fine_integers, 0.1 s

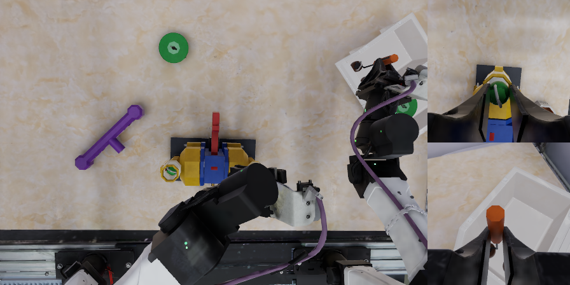R 491 -359 109, 92 -33 -22, -34 -94 1, 15. L 264 -86 193, 4 -69 -72, -100 -6 0, 25. Camera 401 23 783, -11 -3 -99, 0 -100 3
49098,-35932,10868,22568,-3830,18092,1549,26357,-8597,19345,18347,-17299,7399,2513

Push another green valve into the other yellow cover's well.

48811,-36403,12306,22493,-3674,18225,0,26464,-8701,19138,18296,-17267,7494,0
